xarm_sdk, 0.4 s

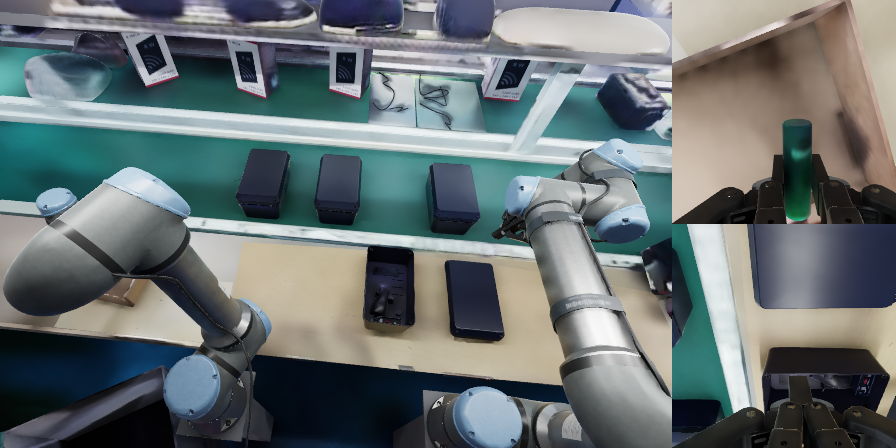R 411 -370 279, 0 37 -93, -100 0 0, 0. L 299 713 60, -12 6 -99, -88 45 13, 20. Camera -117 6 1022, 57 4 -82, 9 -100 2
right.set_servo_cartesian([410.8, -369.9, 278.7, 179.8, 21.8, -90.2])
right.set_gripper_position(0)
left.set_servo_cartesian([298.6, 713.4, 60.0, 172.2, -0.1, -117.1])
left.set_gripper_position(191)

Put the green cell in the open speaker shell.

right.set_servo_cartesian([410.9, -370.0, 278.8, 179.8, 21.8, -90.2])
left.set_servo_cartesian([298.4, 714.0, 89.4, 172.2, 0.1, -117.2])
left.set_gripper_position(0)
